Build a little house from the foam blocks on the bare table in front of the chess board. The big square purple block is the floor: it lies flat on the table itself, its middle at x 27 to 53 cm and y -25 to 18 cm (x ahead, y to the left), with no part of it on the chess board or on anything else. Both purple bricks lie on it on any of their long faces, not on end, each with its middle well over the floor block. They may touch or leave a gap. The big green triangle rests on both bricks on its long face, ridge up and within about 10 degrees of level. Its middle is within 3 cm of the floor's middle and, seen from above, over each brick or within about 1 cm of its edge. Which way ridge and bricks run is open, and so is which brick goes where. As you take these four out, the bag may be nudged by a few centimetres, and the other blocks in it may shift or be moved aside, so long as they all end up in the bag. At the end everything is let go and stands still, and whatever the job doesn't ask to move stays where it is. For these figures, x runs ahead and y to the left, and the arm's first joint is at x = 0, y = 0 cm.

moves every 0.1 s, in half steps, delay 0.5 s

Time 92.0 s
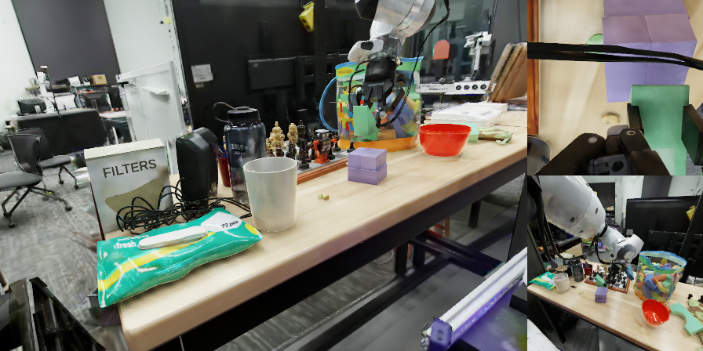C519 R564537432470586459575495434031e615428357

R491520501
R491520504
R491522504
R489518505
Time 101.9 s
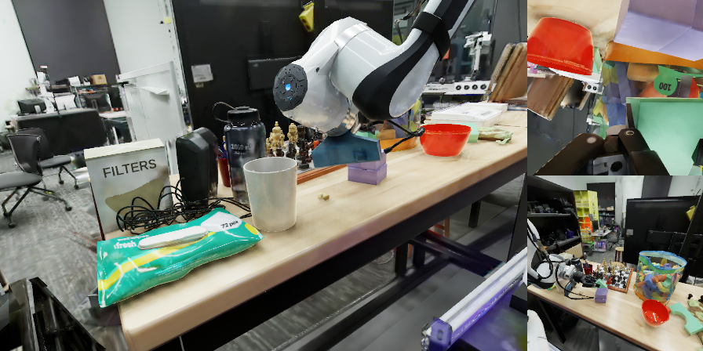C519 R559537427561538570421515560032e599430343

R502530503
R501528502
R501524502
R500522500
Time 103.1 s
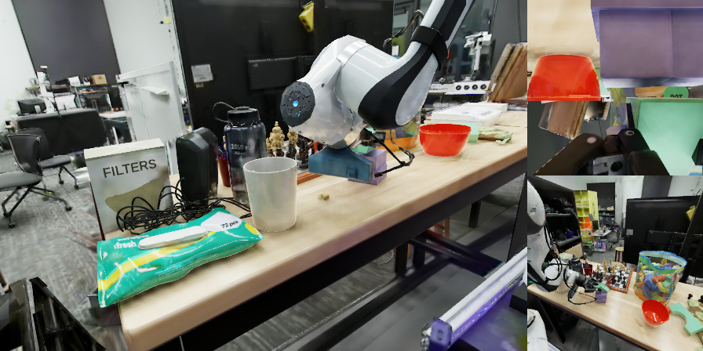C519 R561544429560539570424500565032e598430353

hold
hold
hold
hold
hold
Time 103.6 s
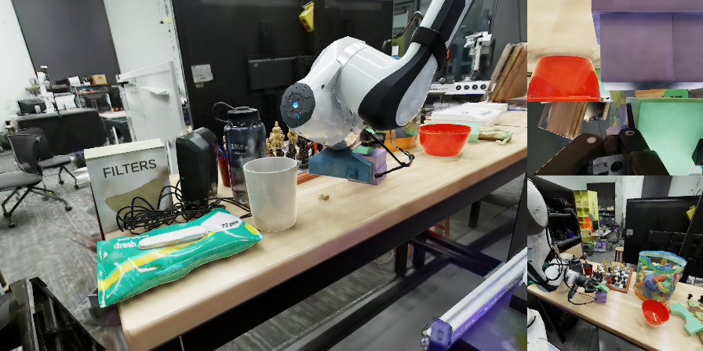C519 R561544429560539570424500565032e597430354

hold
hold
R500498500502500499538
R500498500502500499538
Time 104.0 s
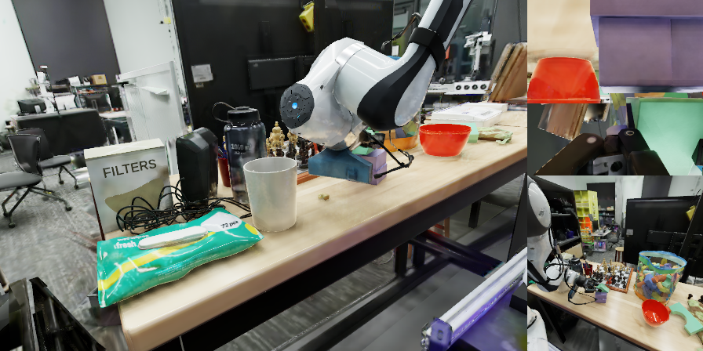C519 R561545429560539570424501565032e597431355

R500500500500500500538
R500502500500500500530
R484492482500500500520
R469482461500500500511
R460450448506500495520
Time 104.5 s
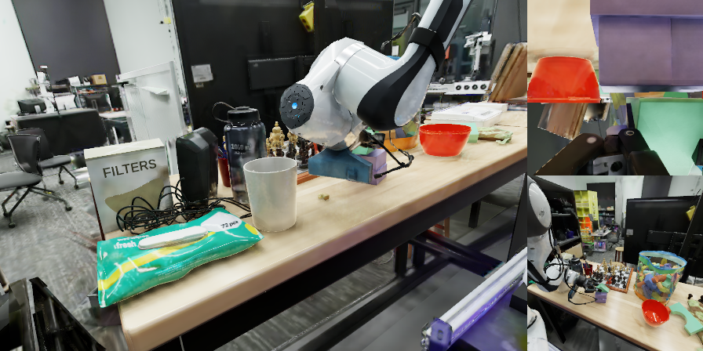C519 R561544429560538570424501565040e597431355

R457424440513500491518
R465408449517502485516
R475402459519502482506
R486414471517502483500
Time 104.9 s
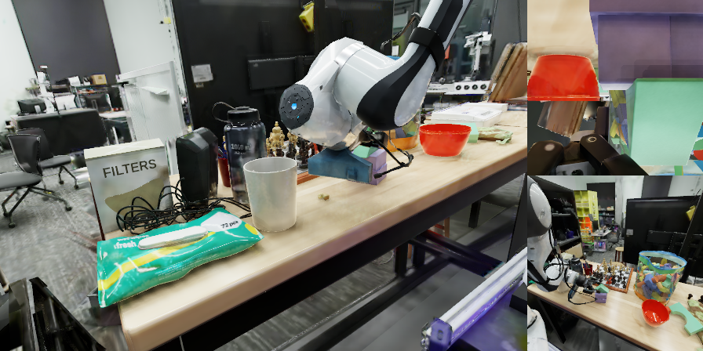C519 R559544429560538571423501564070e597431355

R491426477513502483500
R495454484505502486500
R499474488500502490500
R500490493497500492500
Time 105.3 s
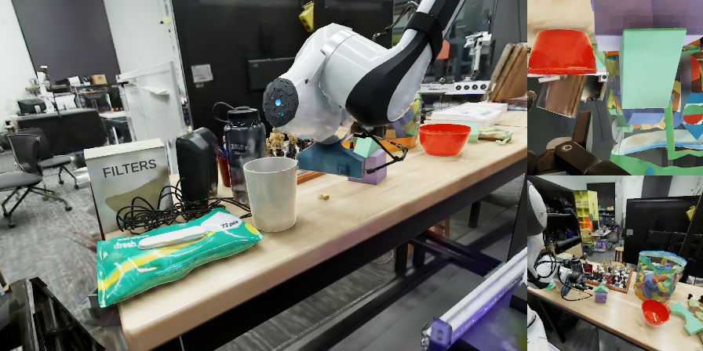C519 R553532422561528574423498564088e596431353

R501496494496500495500
R501498494495500496500
R499498496495500496500
R499498496
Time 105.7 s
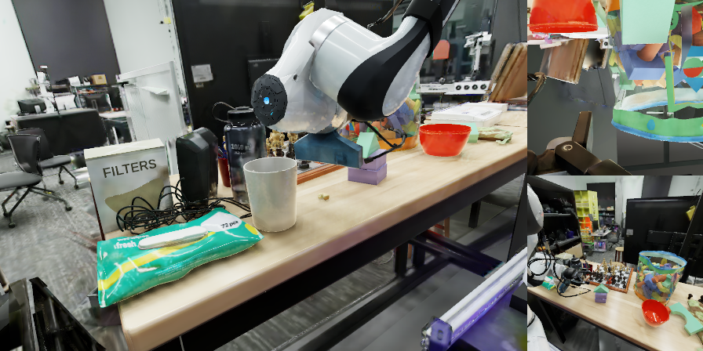C519 R552524420563519575424497564088e596431351

R501498494
R502498496
R503498498
R503496500
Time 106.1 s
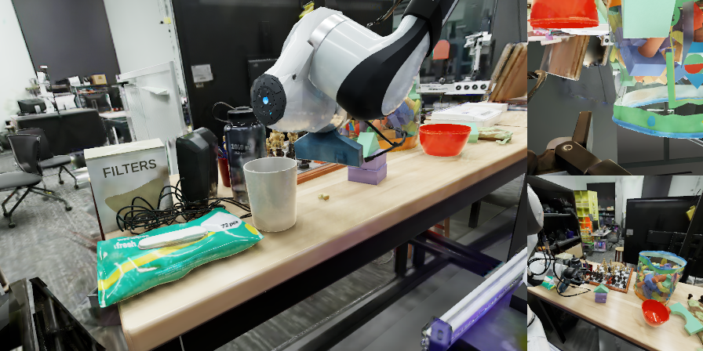C519 R552523419563519575423499564088e596431351

R503496500
hold
hold
hold
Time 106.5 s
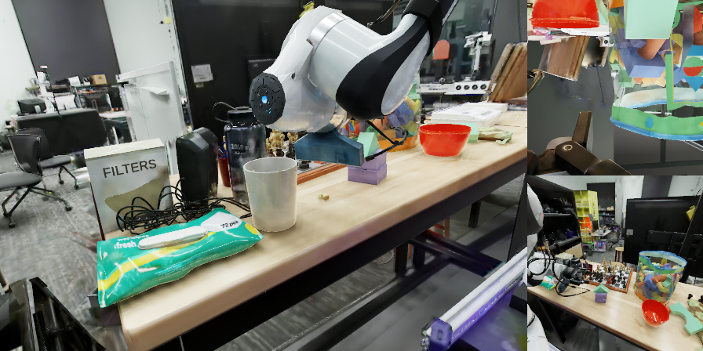C519 R552524419563520575423501564088e596431351

hold
R498504501
R498506501
R498506501
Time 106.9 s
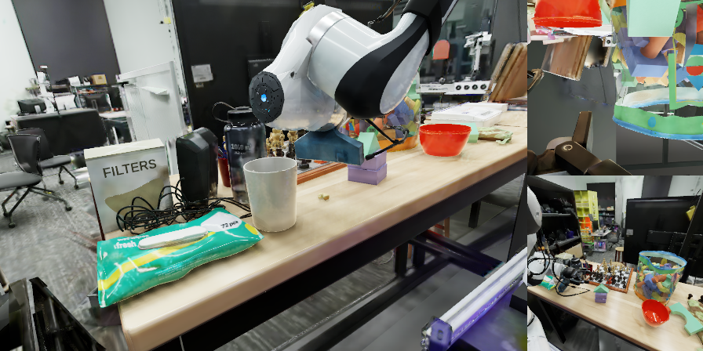C519 R552523419564520574424500565088e596430350

R500504500
R501504502
hold
hold
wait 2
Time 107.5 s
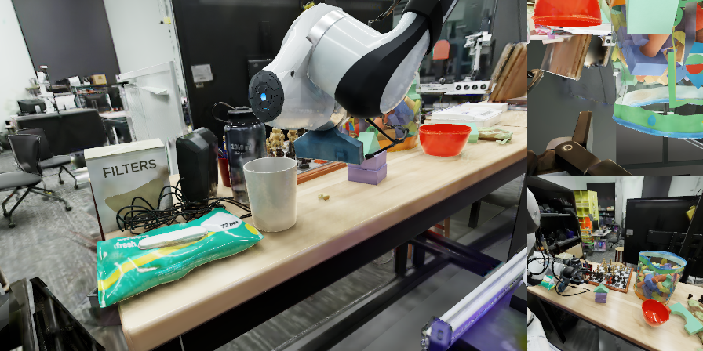C519 R552523419563520575424500565088e596430350

hold
hold
hold
hold
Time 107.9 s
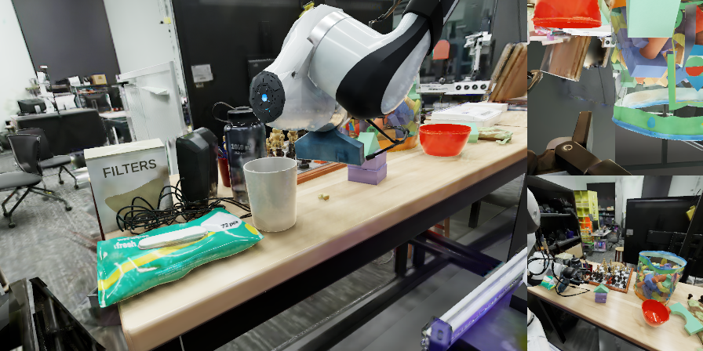C519 R552523419563520575424501565088e596430350

done
